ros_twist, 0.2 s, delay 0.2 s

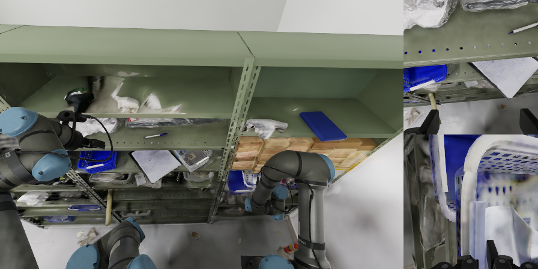R 545 -513 231, 57 4 -82, 82 5 58, 13. L 373 406 811, 49 -1 -87, -1 -100 0, 88. Camera -61 -56 1361, 70 0 -72, 4 -100 3

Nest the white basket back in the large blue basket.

right_twist: {linear: {x: -0.003, y: 0.056, z: -0.004}, angular: {x: 0.00, y: 0.00, z: 0.00}}
right_gripper: {position: 0.000}
left_twist: {linear: {x: 0.000, y: 0.000, z: 0.000}, angular: {x: 0.00, y: 0.00, z: 0.00}}
left_gripper: {position: 0.088}
